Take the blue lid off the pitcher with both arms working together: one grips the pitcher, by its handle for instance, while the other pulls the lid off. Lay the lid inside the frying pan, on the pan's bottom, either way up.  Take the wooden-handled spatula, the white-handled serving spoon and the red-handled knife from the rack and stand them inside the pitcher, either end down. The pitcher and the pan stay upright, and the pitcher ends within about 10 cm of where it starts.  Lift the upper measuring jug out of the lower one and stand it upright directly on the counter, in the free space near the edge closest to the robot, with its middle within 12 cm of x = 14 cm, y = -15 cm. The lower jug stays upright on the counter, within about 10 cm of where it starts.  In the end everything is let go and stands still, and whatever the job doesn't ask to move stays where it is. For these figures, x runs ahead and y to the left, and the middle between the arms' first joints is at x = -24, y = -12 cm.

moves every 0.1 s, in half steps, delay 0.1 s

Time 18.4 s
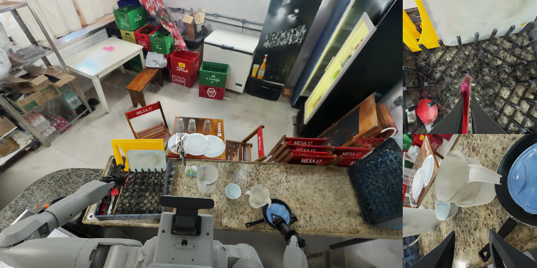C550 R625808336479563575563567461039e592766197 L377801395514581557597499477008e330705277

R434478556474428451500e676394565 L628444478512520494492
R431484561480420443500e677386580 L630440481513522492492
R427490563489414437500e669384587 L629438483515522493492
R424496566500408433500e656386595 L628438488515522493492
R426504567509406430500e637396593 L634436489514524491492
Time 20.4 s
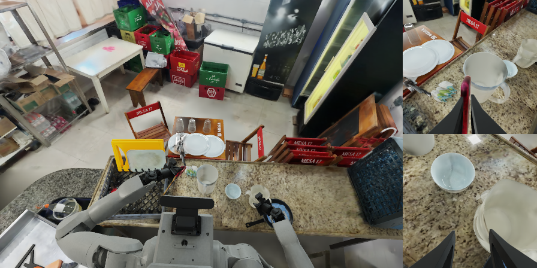C550 R602811358472573562583487554039e625751218 L479752390572545552560496420008e353754301

Re475532494 L635414515518532486492e583528610
R501496506 L599432511513524489492e559510585
L564450507509516494492e535496560
L528472506504506498492
Re474530495 L508490503503502500492
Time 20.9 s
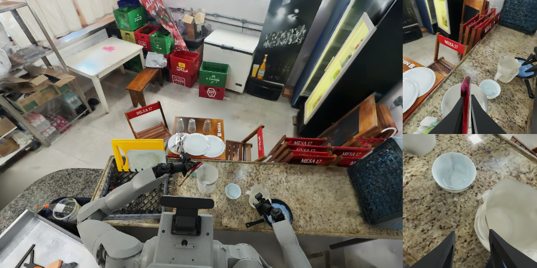C550 R602811358472574562583487554039e622755217 L499741391583537542545499411008e365758317

Re474530495
Le494488505
Le492488504
L498496499
L497498500
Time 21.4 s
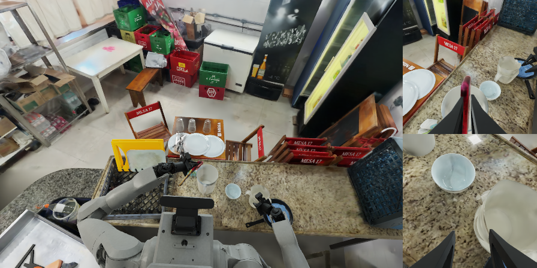C550 R602810359472573562583487554039e620757217 L500742391583536542545499411008e365757318

hold
hold
hold
R507512510 L528494516502500497509
R513522522 L558490533504500491500
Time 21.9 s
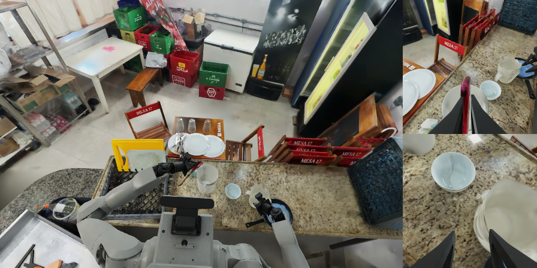C550 R603811359472574561583487554039e620758218 L500741393583536542546499411008e368758321

R512532534501498498500 L600478553507500483500
R508532543 L627476556511502478500
R498532546e497530545 L637474563511502478500e627540571
R494530545e492534541 L635472567511502478500e630534566
R493512530 L600478546509502484500e597522547
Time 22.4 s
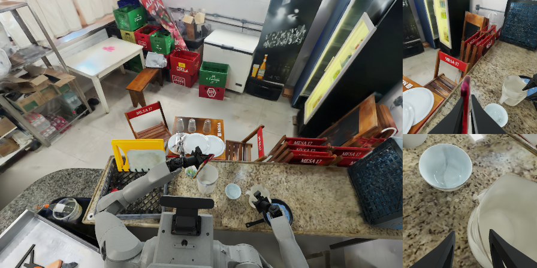C550 R603822367472575560582486555039e621762225 L522738406587522545546499411009e385765331

R495506521 L582504533507502488500e576522528
R498510516 L567528527504502491500
R498508516502500501495 L534576515501502498500
R497504510502498501495 L507618500496500505500
R498500506503500500495 L486638492493500510500
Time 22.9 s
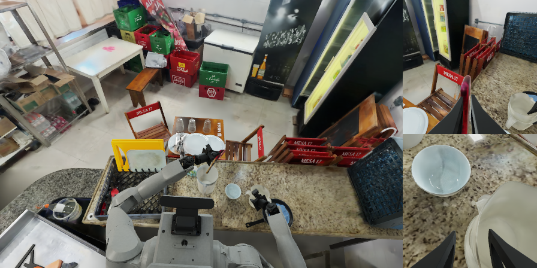C550 R602824370471574561582487555034e620765229 L536746412588515545545500411009e398770334

R499498504501500498495 L478648489492500511500e488538449
R498498503500500500495 L479622492491500516500e491528461
R498498503500500500495 L483602490489498519500
R499498502502500501495 L485584489487500528500
R500498500500500500495 L485572494486500529500
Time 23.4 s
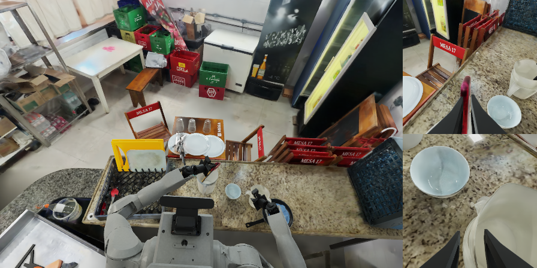C550 R602824370471574561582486555025e620765230 L531779409584534542545498411009e396775327

R500500500500500500495 L482570497485500531500
R500500500500500500495 L485568497486500529500
R500500500500500500495 L487560498488500526500
R500500500500500500495 L493556492488500523500
R500500500500500500495 L495542496490500520500
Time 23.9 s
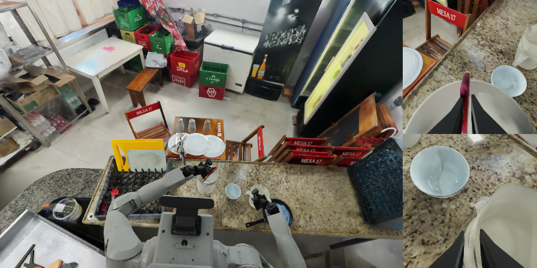C550 R602824370471574561582486555016e620765230 L526793409573557538546500411009e396772330

R500500500500500500495 L499536494491500516500
R500500500500500500495 L505518496496502509516
R500500500500500500495 L505508496499502502517e497484515
R500500500500500500495 L504504498500500500511e493484512
R500500500500500500495
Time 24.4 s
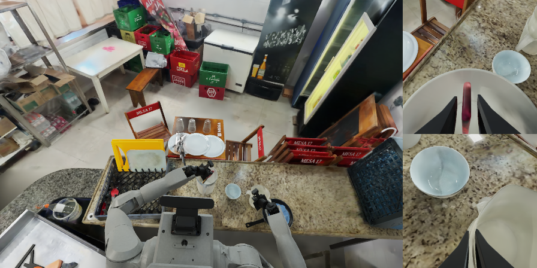C550 R602824370471574561582486555007e620765230 L528799406569565533545499411024e397771332

R500500500500500500495 L495500504
R500500500500500500495
R500500500500500500509
hold
hold
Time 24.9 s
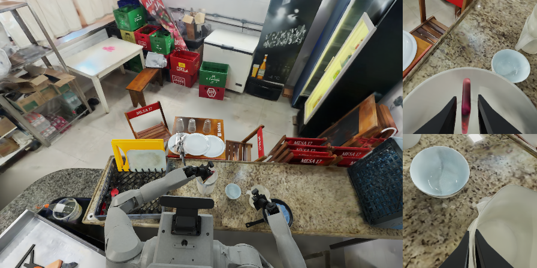C550 R602824370472574561582486555007e620765230 L527799407568565534545499411024e395769333

R500500500500500500490 L478480486
L453460473
L415442460499498502517
L391440452499494504517e391454462
R500478500 L377454442498488506509e383450449
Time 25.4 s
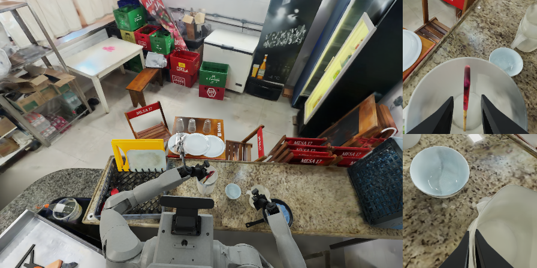C550 R602824370472574561582486555007e620764230 L514788401568564536547499412039e384766328

R500456500 L367460437496484509500e381448435
R500420500 L358468430493480510500e382448421
R497394500 L350478427492476511500e380438410
R494374501 L338498430489472515500e381426402
R494372498 L328512431488470516500e381412395
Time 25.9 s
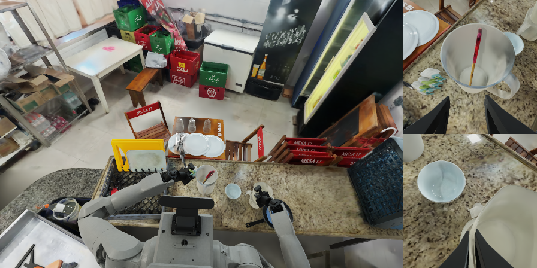C550 R603804371472574561583487554007e623761229 L487782390558569542559499420040e361755315

R482372494 L317526435487466518500e383402389
R473374493500496500494 L306536437486462519500e388388386
R448388487502492501494 L296546440483458520500e395378383
R434398481503492500494e522472507 L289554439482456521500e403370382
R403422473502490501494e516478505 L282558439481454523500e412360383
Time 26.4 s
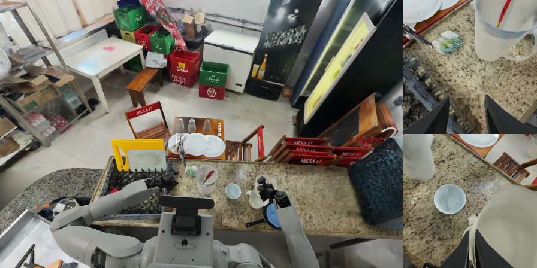C550 R596773369470573562582487556007e628755230 L459787381543578546574499433040e344739298

R380442467502486501494 L276562437479452525500e423354389
R365468461503484502494 L270564438479450525500e434350394
R363478464505486504494 L267564438479450525500e445348403
R361490463503486502494e527470525 L266564437479450525500e455350412
R364492462503486502494e542452541 L266562440481450526500e465356422
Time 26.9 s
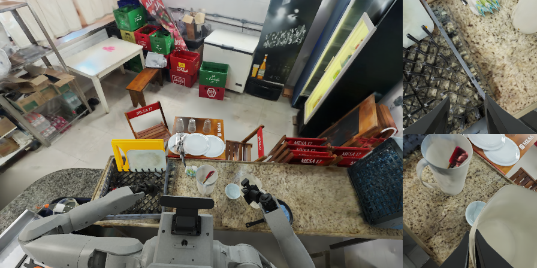C550 R563767359461571558576489564007e630754234 L427797372522586545588502453040e334719283

R362492461504484498494 L268556444482450524500e475368432
R358490460504482501494 L274550453485452524500e484384444
R357484465506484502494e520496601 L286554450485454524500e491400458
R350484464507484500494e517500632 L305560441482458521500e496422472
R330484457507482500494e508508668 L318560443481460519500e499440482
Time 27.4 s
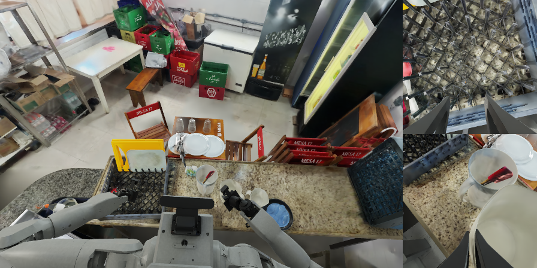C550 R536767351454570555570490571006e635750246 L385807363495592538598512483040e330700273

R299486446509480502494e490524709 L341550453484466518500
R270504435507478500494e464548739 L378550470485476517500
R238520421507474500494e432572768 L399556483487480515500
R233562418507472498494e418586757 L436566495488486513500
R224604414505468494494e404596749 L463568500488492513500
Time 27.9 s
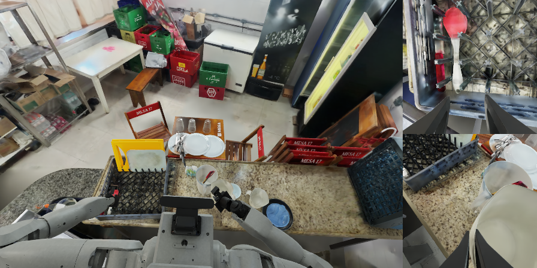C550 R523767350452568555568489573006e634753257 L352820356472593523596528503040e330697272

R234656413504466491494e406588733 L490556503490498507500
R247704416502466487494e407582717 L503538502493498502500
R262748419502466484494e406580702 L501518506
R276790423501466481494e404580685 L498510503
R292814424500466480494e403580669 L496506502
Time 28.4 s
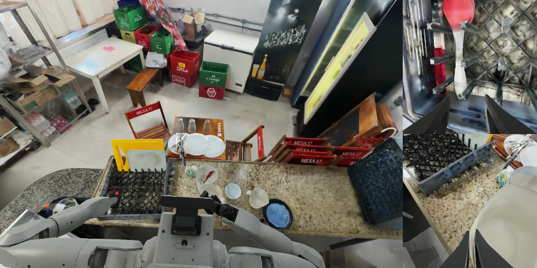C550 R507778346448568551564492577006e630760268 L351829356469593518595531503040e330707274

R307834425501466478494e398582653
R329826432501468478494e399578637
R353812437503472480494e405572619
R380772444503474482494e415562602
R407726454503478485494e428550581
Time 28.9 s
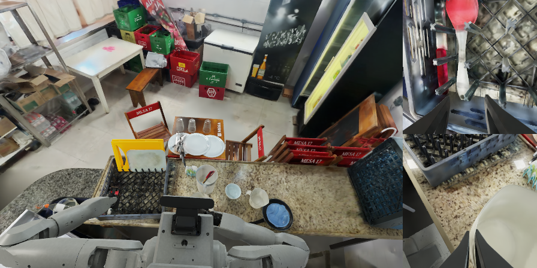C550 R490811340447572544556491582006e622768280 L350829356469593518595531503040e330707274

R436670468504484488494e446536560
R465608490505492494494e463522537
R488542513
R501512518
R502512507500500500522
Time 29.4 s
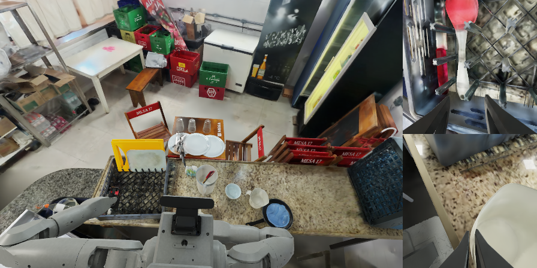C550 R481835336447574542550487586007e614774288 L350829356469593518595531503040e330707274

R500510503500500500522
R500506503500500500517
hold
hold
hold
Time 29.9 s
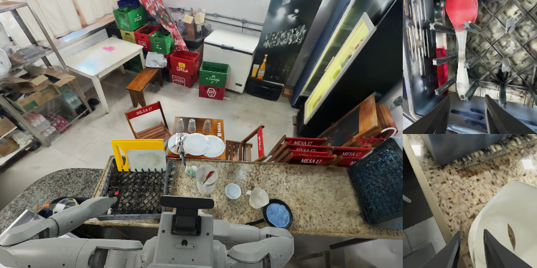C550 R482836336448574542550487585027e614773288 L350829356469593518595531503040e331708274

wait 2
R505476496 L496508499498500503500
R510452493 L493518500498500506500
R514436488 L490534503497500508500
R519434491 L492542501495500506500
R516454495 L486552505
R511472495 L482556507500500503500
